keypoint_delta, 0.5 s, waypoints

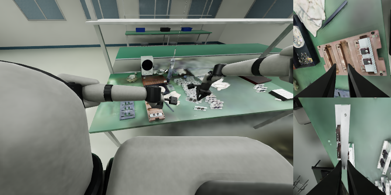R 394 452 425, -7 98 -21, 25 22 94, 9. L 83 430 358, 22 89 39, -13 43 -90, 19. Base. Camera 567, 0 72 70, 100 0 0

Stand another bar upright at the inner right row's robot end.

R561508487536510547528499532 L481505498493509439478527455 B500500499
